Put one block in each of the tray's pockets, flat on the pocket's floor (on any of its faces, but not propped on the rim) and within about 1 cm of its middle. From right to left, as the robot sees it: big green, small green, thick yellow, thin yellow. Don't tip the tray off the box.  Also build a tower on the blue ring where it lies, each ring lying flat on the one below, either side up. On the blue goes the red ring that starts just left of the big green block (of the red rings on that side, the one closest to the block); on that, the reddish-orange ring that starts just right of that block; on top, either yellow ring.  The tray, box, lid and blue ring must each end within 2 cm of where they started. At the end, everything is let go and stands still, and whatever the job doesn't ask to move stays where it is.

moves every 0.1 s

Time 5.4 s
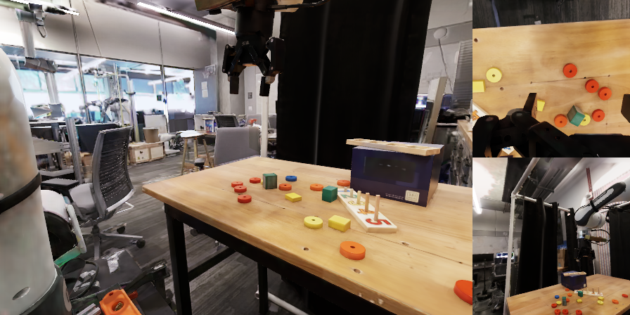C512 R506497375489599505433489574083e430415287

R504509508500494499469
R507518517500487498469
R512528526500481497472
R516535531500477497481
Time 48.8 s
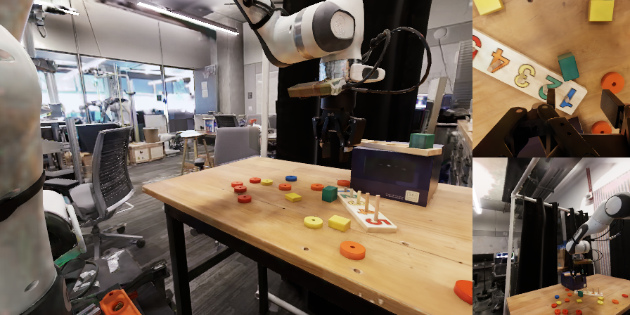C512 R559534389499600501460499591048e467424325

R461514496500500497500
R460515497500500497500
R460515497500500497500
R460516497500500496500
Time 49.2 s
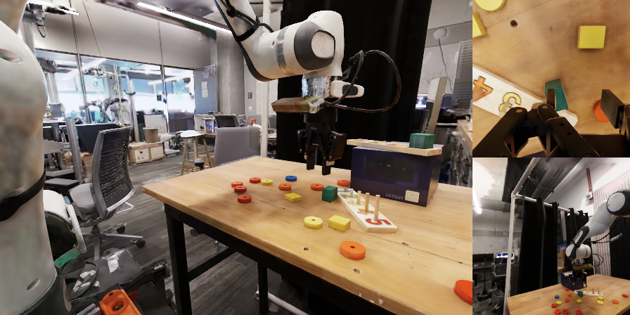C512 R549542390499600501460499591048e465423324

R463514497500500496500
R468511496500500496500
R473508496500500497500
R478504496500500497500
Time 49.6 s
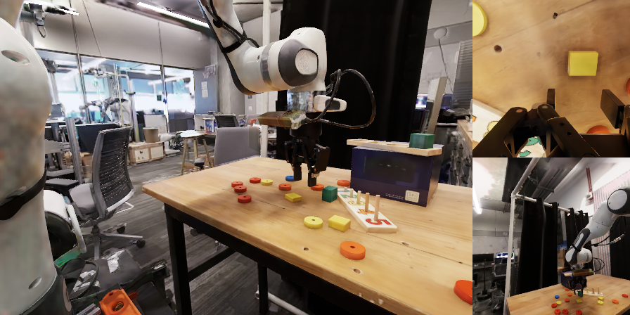C512 R542549391500600500459500591048e464423325

R481502496500500497500
R484500497501500497500
R485499497501500497500
R486498497500500497500
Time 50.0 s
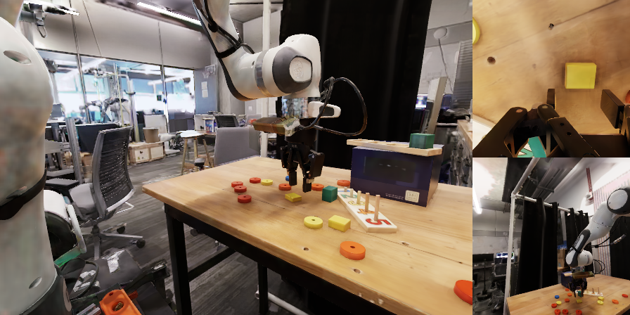C512 R539552391500600501459500591048e463423325

R486498498
R486498498
R488497498500499497500
R490496498500499497500
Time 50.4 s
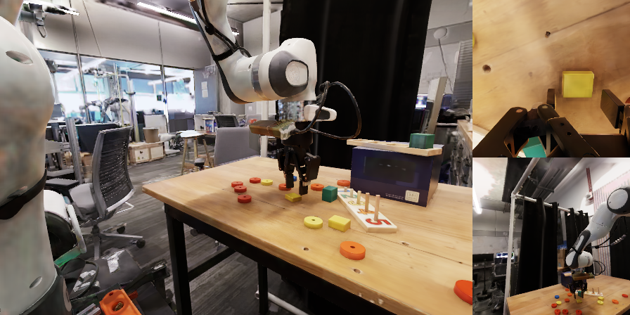C512 R537554391500600500459500591048e463423325

R492494498
R493493498
R493492498
R493492498
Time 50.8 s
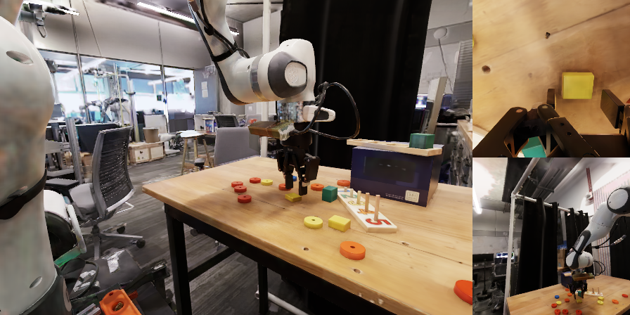C512 R537554391501600500459500591048e463422325

R493492498
R494493497
R496495497
R499497498
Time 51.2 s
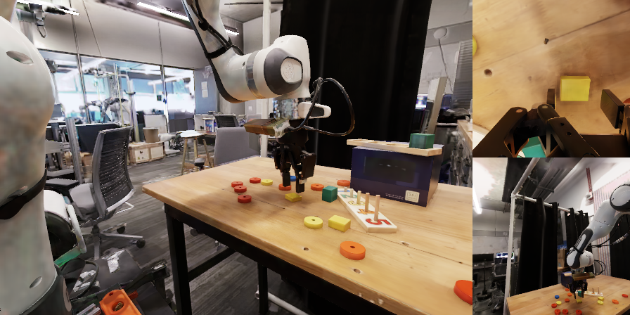C512 R535552390503600501459501591048e461421323

hold
R502501500
R502502500
R502502500
R502502501
R502502501
R502502501
R502502501
R502502501
R502506501
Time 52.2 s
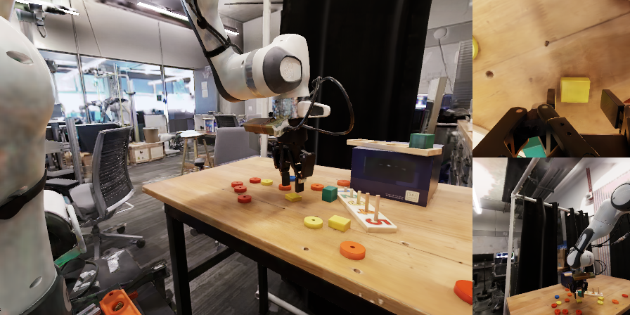C512 R535552390503600501459501591048e461421322

R502508501
R502510501
R502511501
R502511501
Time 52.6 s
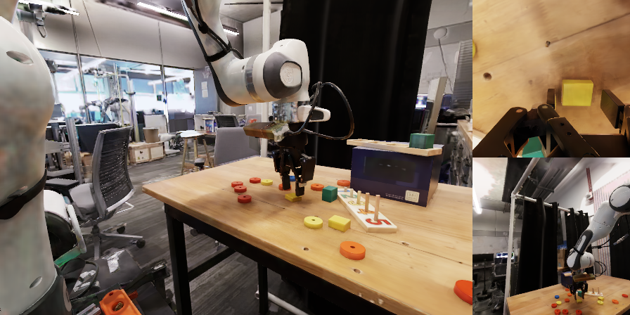C512 R535554390503600500459501591048e462422324

R501511502
R501508502
R500504502
R500502502
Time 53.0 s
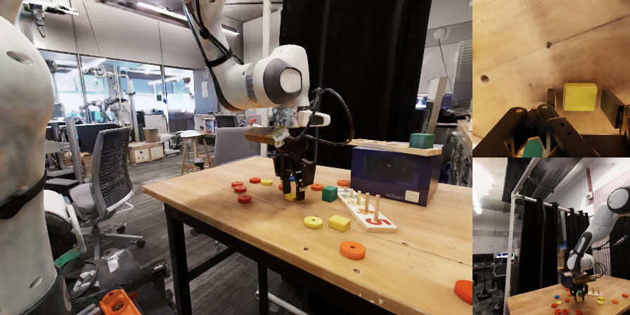C512 R535557390504600500459502591048e463423325

R500500502
R500499502
R500499502
R500499502
R499499502
R499499502
R499499502
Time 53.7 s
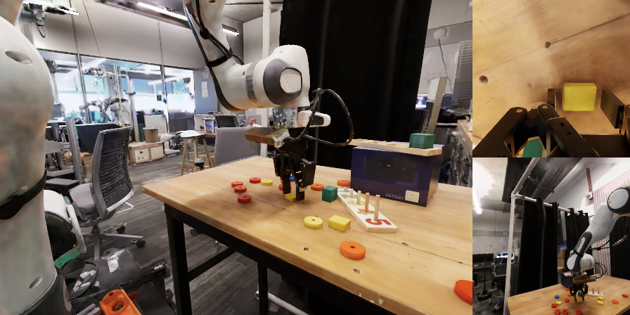C512 R535557390503600500459501591048e463423325

hold
hold
hold
hold
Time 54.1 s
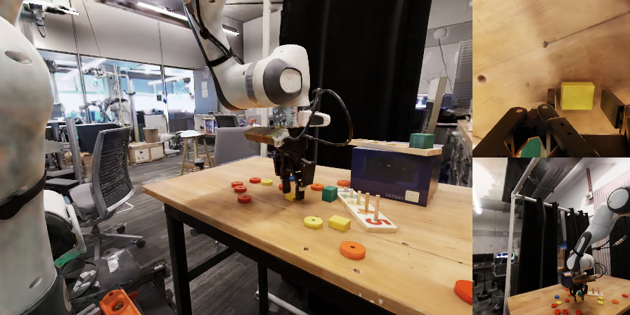C512 R535557390503600501459501591048e463423325

hold
hold
hold
R500500500500501500460
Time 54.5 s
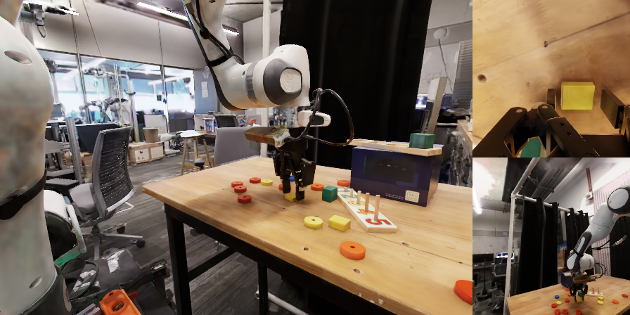C512 R535557390503600501459501591047e463423325

R500500500500501500460
R500500500500501500460
R500500500500501500464
R500500499500501500468
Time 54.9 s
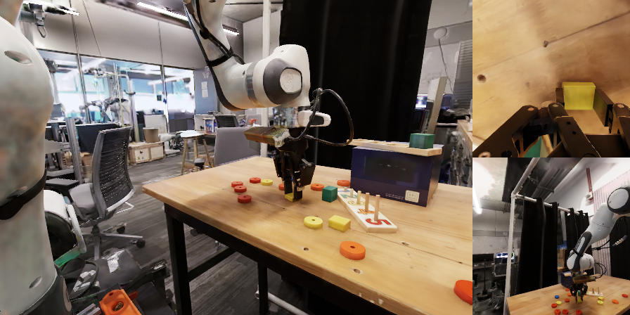C512 R535557390503600501459501591032e463423325

R500500499500501500468
R500500499500500500468
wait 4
R500487500
R500474500
R510454504
R519438507
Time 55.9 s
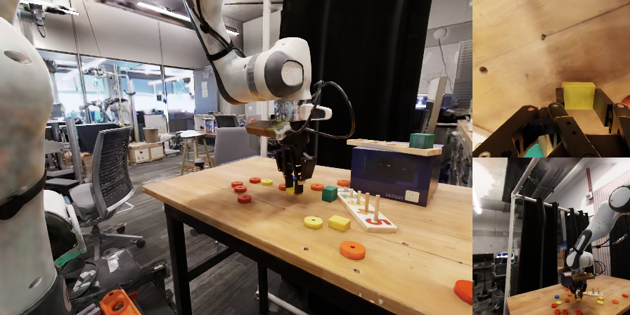C512 R537551392503600502459499591032e462422323

R534432512499501500490
R545433515
R553441518
R558448520497500500490
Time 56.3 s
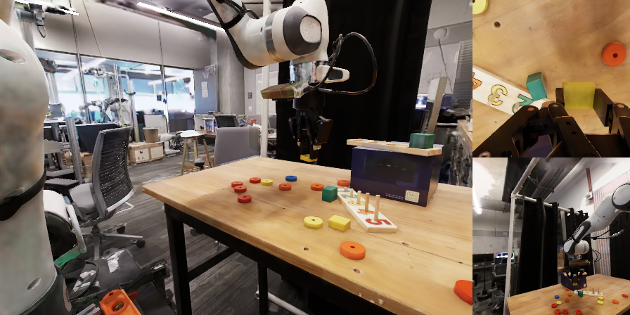C512 R548530397504600504461498592032e462421321

R562456524497500500490
R566462528497500501490
R561472529497499501490
R557479528497499501490
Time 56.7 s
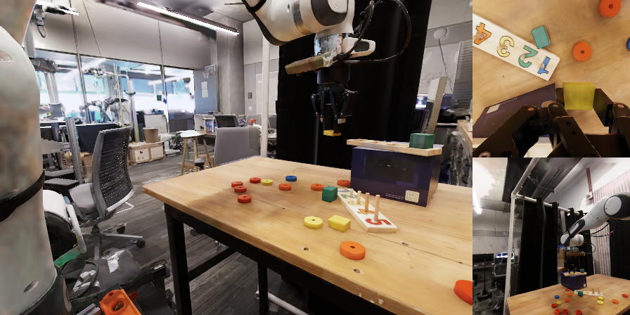C512 R565516403504600503463498593032e469426327

R552485527497499501490
R539491521497499501490
R540496521497499501490
R539500521497499501490
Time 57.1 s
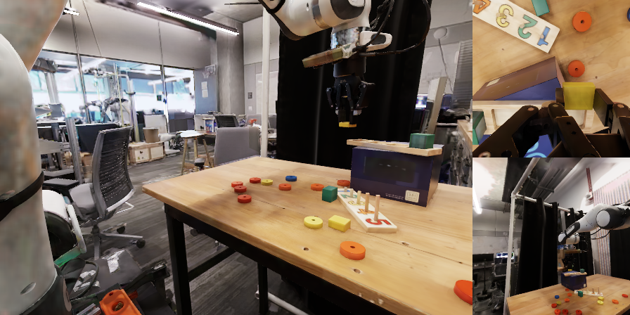C512 R577512408504600502463499593032e477434334

R540501521
R537503520
R528504517
R520510514
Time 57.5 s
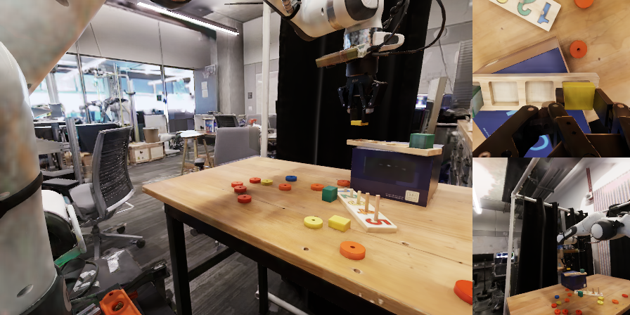C512 R586512412504600501464500593032e485444340

R512514511
R508515509
R505515507
R504513505
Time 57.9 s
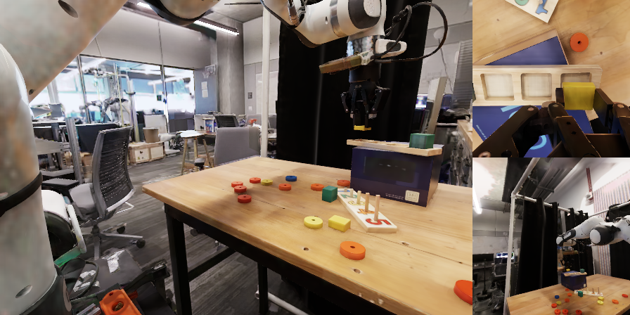C512 R589516414504600501463501593032e489449342

R503512504
R503511504
R502511504
R502509504
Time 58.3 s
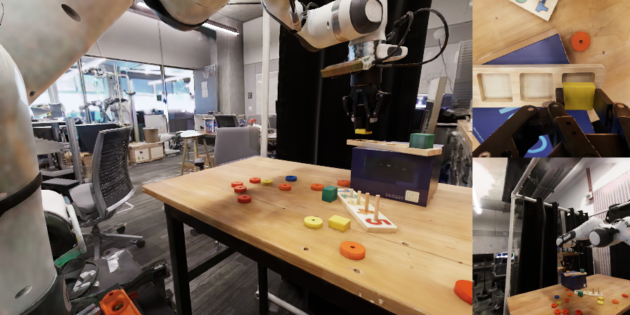C512 R590518414504600501464501593032e490451342

R501507504
R500505504
R500503504
R499503504
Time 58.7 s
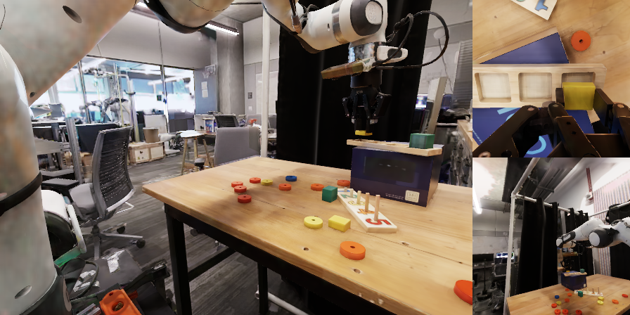C512 R590519414504600501463501593032e490452343

R499503503
R499503501
hold
hold
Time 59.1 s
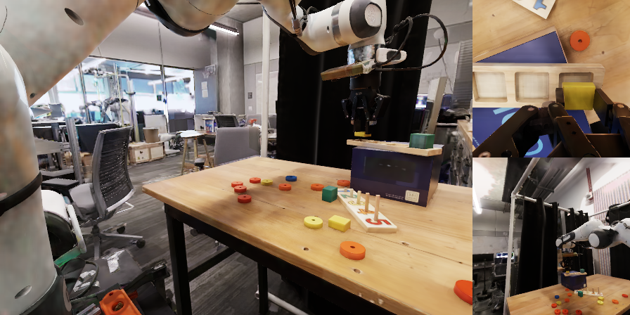C512 R590520415503600500462501593032e491453343

hold
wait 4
R499503500
R499506500
R498508500
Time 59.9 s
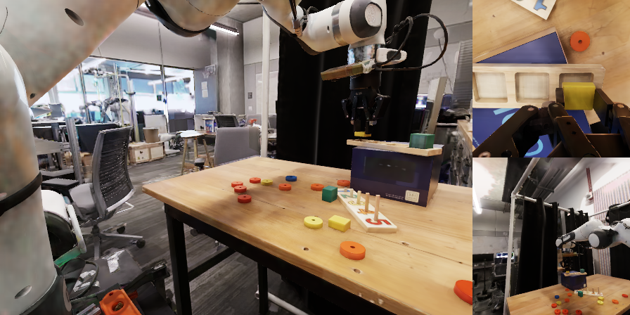C512 R590520415503600500462501593032e491453343

R498511500
R498512500
R499510500
R500509501
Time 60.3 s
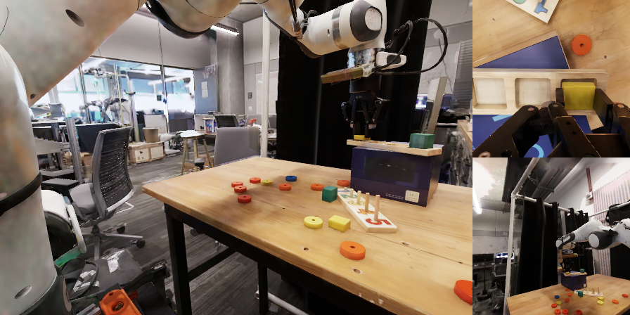C512 R590523414502600499462501593032e491454344

R500507502
R501506502
R501505503
R501504503
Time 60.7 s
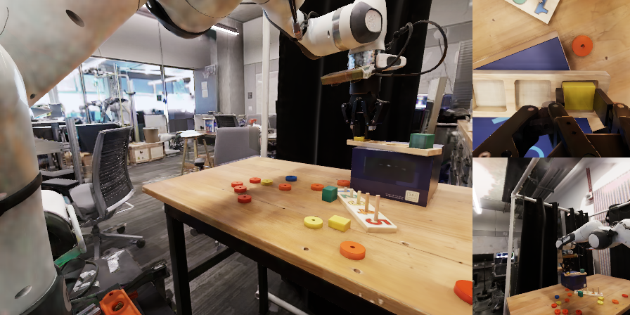C512 R590523414502600499462502593032e491454344

R501503503
R501503503
R500503502
R498502501
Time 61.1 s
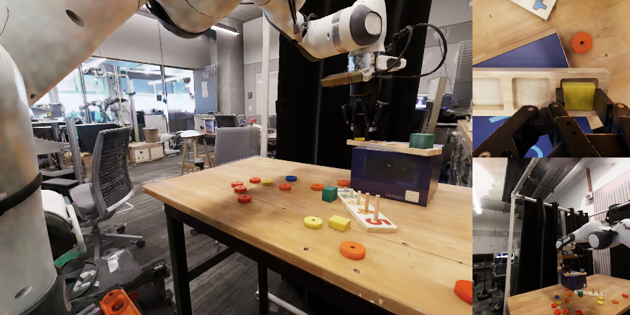C512 R590525415503600500462501593032e491454344

R497499500
R497498499
R497499498
R498499498
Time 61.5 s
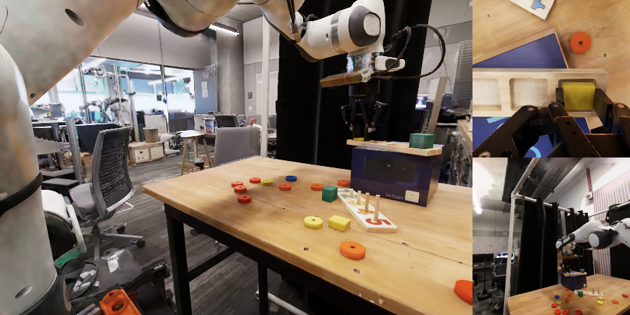C512 R590525415503600500462501593032e490453344

R499498498
R500498498
hold
hold
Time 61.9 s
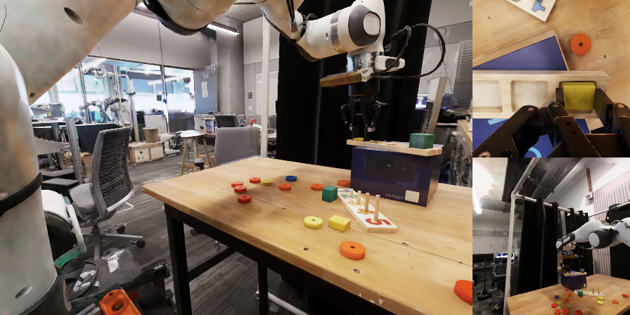C512 R590524415503600500462501593032e490452343

hold
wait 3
R501500499500500500514
R501499499500500500512
R501498500500500500512
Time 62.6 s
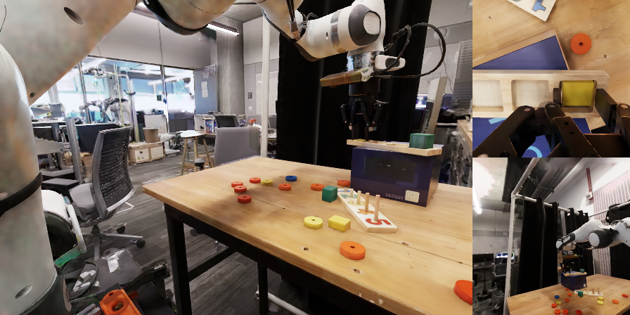C512 R590524415503600500462501593041e490452343

R500497500500500500507
R500487500
R499477499
R491474487500499500500
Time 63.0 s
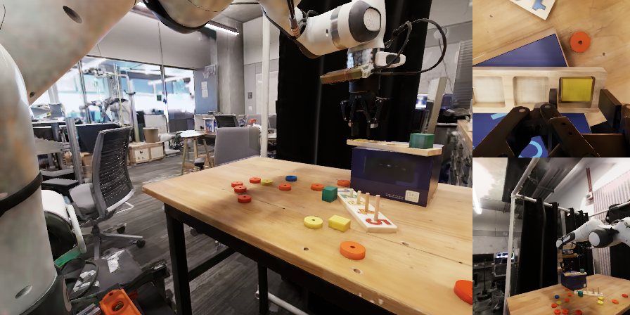C512 R590521415504600501462500593044e489451342

R483475475499497501500
R477481467498496502500
R471491459498495502500
R468499456498494501500
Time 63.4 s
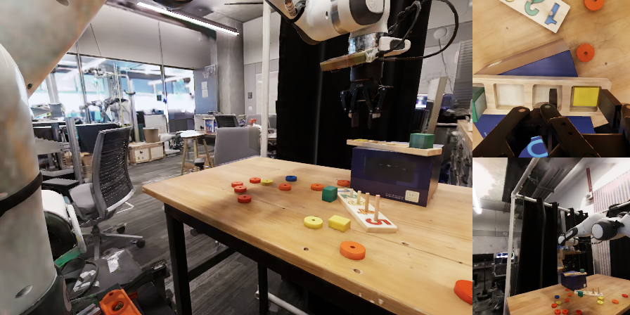C512 R586515407502600501459500591044e485442338

R466505455499494500500
R473506466499495499500
R472508466499495499500
R472509465499494499500
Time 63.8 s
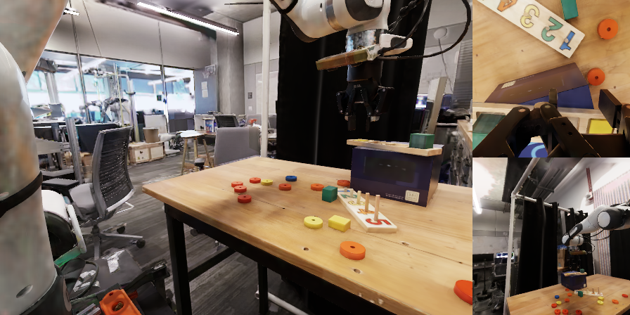C512 R578517397501600501455500589044e478432331

R471511461499493499500
R478508469499495498500
R478508469500495498500
R478510468500494498500
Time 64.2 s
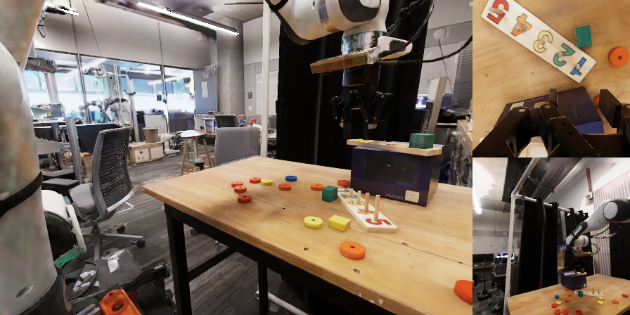C512 R571521387500600500451500587044e472426324

R476513464500493498500
R482509472500495498500
R482509471500495498500
R482510470500494498500
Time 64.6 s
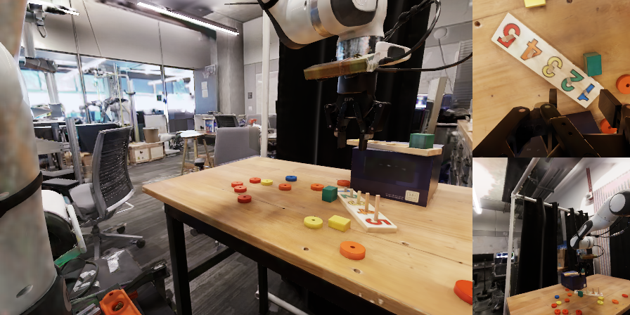C512 R564526378499600500446499584044e467422319

R481514465500493498500
R487510473500495497500
R487511472500495497500
R487512471500495497500
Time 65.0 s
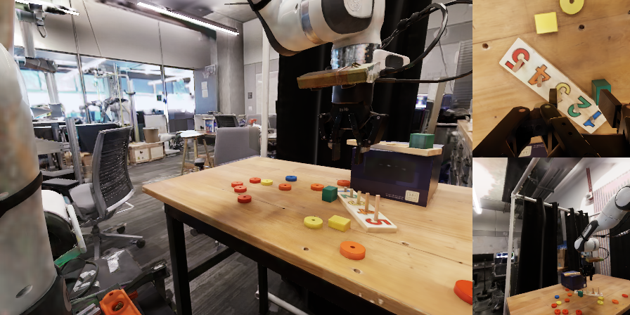C512 R558531370498600500442499582044e463419314

R485516467500494497500
R491511474500495497500
R491514475500495497500
R492515477500494497500
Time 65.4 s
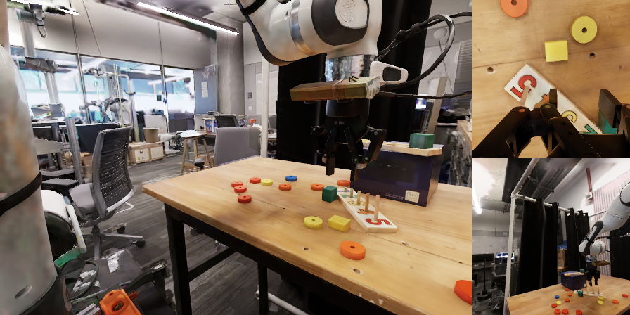C512 R552537362498600500438499579044e460418310

R493518476500494497500
R495516478500495497500
R500514484500496497500
R504511490500497497500
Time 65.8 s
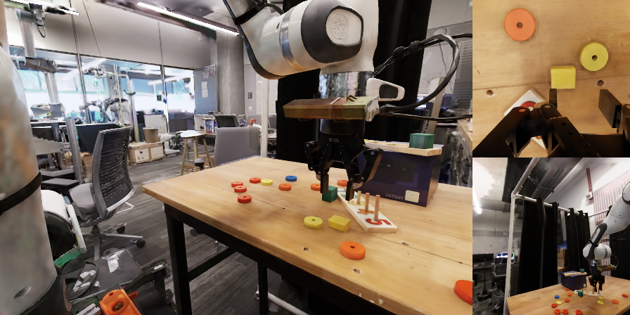C512 R548545356497600499435499576044e459417308

R508509495500498497500
R510508497500498497500
R512507498500499497500
R513507498
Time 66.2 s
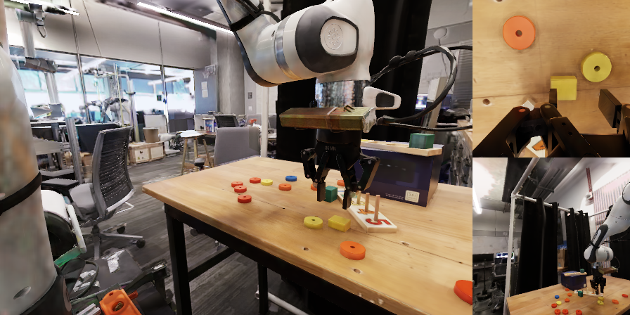C512 R546548355498600500433499575044e460417308

R514508499
R514508499500499498500
R515508500
R515505501
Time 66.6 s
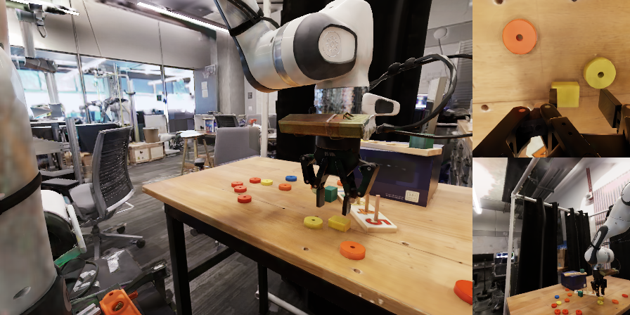C512 R546550354498600499433499574044e460417309

R516503502
R515500503
R515499503
R515499503
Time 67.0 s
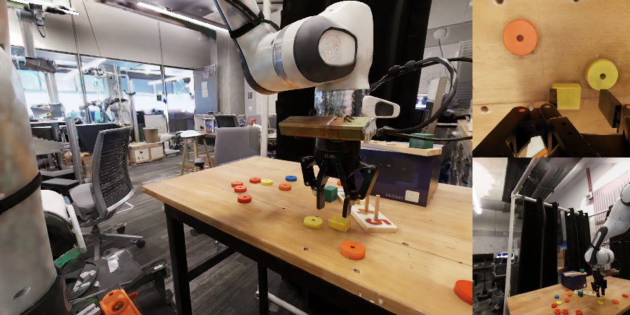C512 R546551353498600499432499574044e461418309

R515499503
R514499503
R511499503
R507500504
